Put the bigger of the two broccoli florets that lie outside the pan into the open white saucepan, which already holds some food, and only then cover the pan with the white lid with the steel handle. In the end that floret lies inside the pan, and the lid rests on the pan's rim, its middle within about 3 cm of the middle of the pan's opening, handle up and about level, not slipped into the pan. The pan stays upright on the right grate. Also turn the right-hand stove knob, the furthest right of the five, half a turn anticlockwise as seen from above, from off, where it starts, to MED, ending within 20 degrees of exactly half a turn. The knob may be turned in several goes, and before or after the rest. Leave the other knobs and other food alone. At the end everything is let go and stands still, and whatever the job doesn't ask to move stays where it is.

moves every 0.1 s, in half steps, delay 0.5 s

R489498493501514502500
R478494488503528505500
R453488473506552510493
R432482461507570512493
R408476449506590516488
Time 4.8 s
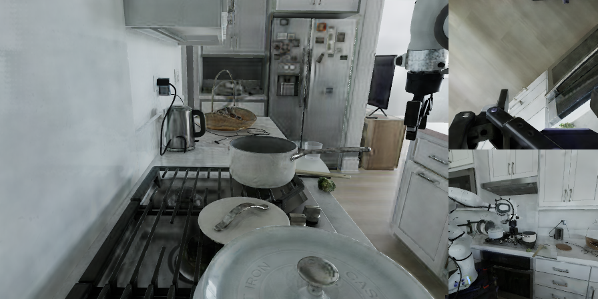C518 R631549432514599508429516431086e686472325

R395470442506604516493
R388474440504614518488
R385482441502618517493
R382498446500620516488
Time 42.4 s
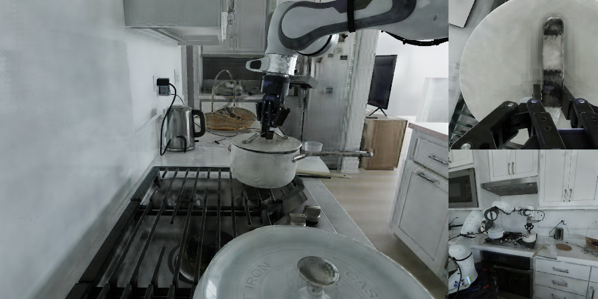C518 R534554449488599492543498410021e634490376

R496516499
R501514496
R503514495
R505512495
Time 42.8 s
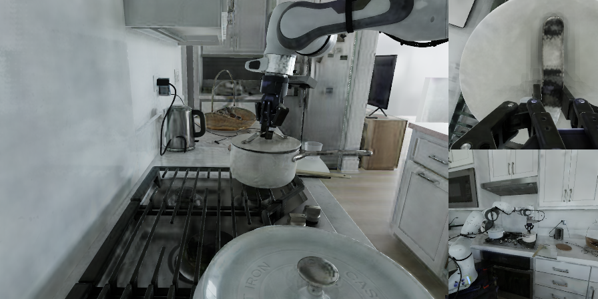C518 R533554449489599492542498409021e633491377

R505506495
R505500495
R505500495499500498526
R505500495501500498526
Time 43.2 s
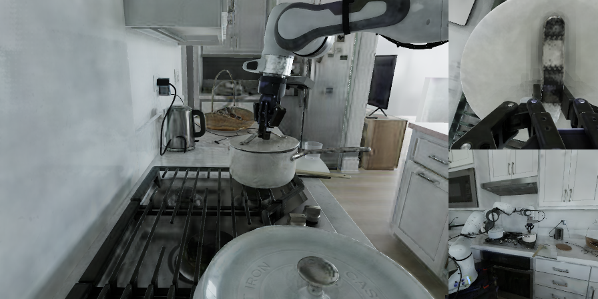C518 R532555450488599492542497409021e632493378

R505500495501500498526
R505496497501500498517
R506494500500500500508
R508492502
R508492502
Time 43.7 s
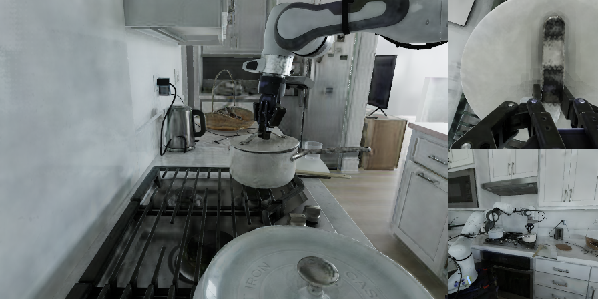C518 R532555449489599491541497409025e632493378

R506492500
R505494497
R505494497
R505496497
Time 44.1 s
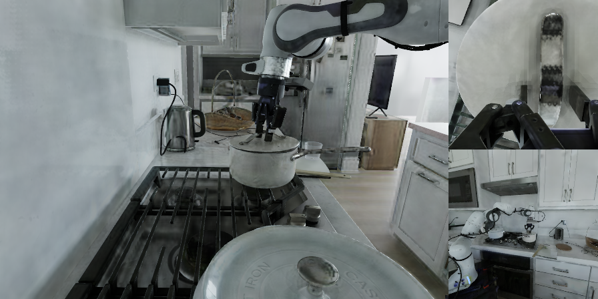C518 R532556449489599491541496409047e631493378

R503498497
R504476499
R506456500
R517424498
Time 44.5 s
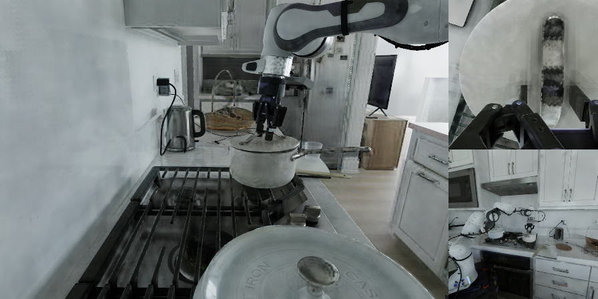C518 R532555449489599491541496409047e631493378

R526402496
R539408483
R549422471
R547448469
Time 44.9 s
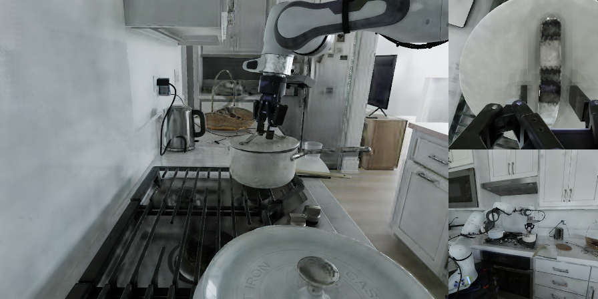C518 R533553449490599491541496409047e632493378

R545470468
R531492475
R519506482
R509512488
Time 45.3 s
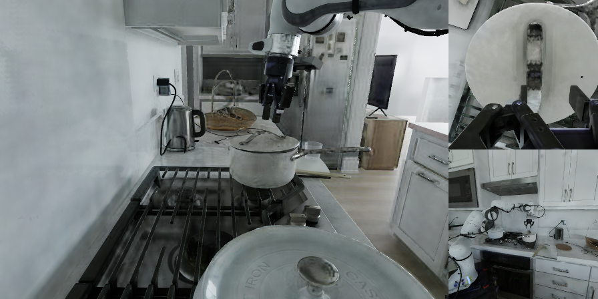C518 R537540448490599492541497409047e634490376

R504512493
R501510496
R499508498
R498504499
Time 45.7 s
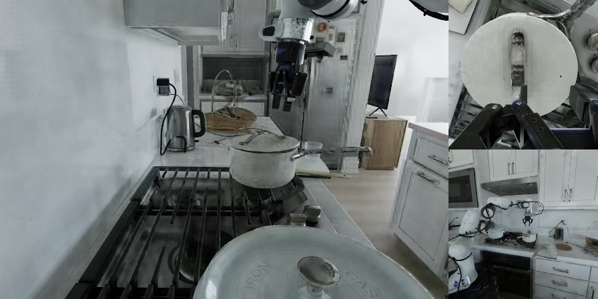C518 R543533445490599493540497409047e638485372

R496502501
R496500501
R496500499
R496500499
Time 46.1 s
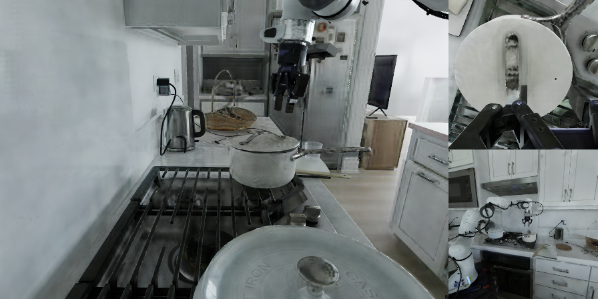C518 R544534443491599491541496409047e639484371

hold
hold
hold
hold
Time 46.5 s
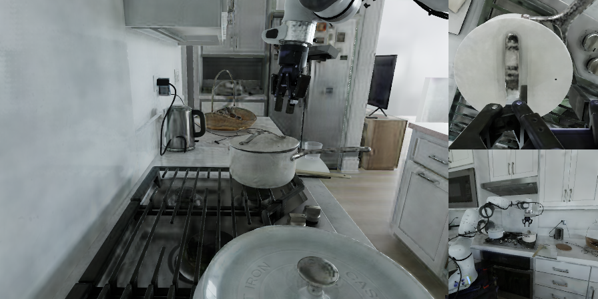C518 R544535444489599491541496409047e640484371

hold
hold
hold
hold
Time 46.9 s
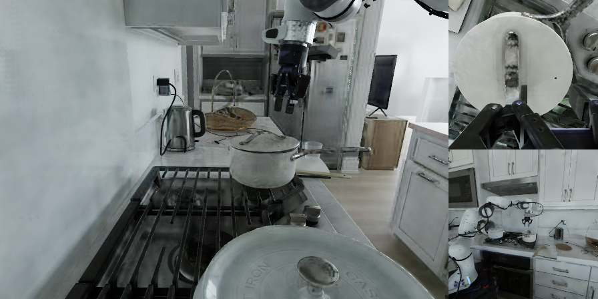C518 R544535443489599491542496409047e640484371

hold
hold
hold
hold
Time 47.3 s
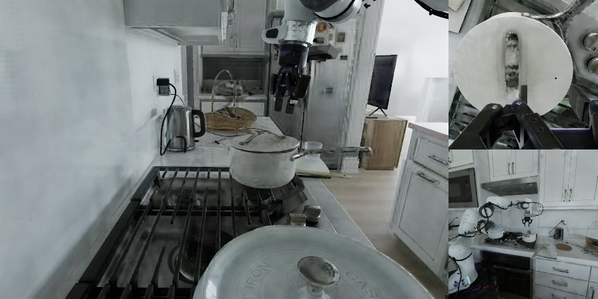C518 R544535443489599491542496409047e640484371

hold
hold
hold
hold
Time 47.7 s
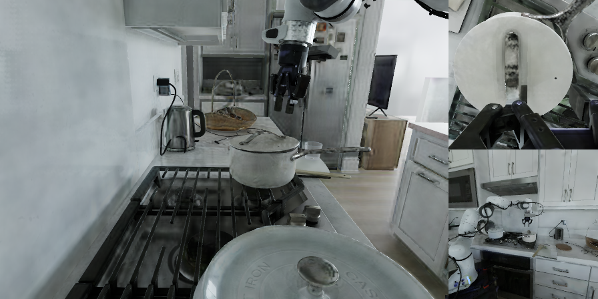C518 R544535443489599491542496409047e640484371

done
